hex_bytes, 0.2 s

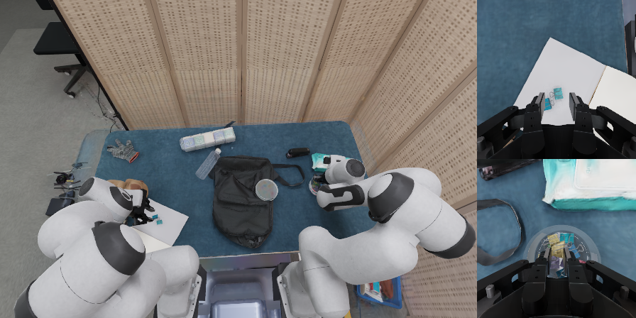R 400 1095 523, -5 95 30, 99 9 -12, 17. L -382 1046 341, 34 94 2, 5 0 -100, 34. Camera 1160, 0 86 51, 100 0 0

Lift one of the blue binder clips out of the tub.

7FF8007F787E7E565AEB58008008008008008009A6
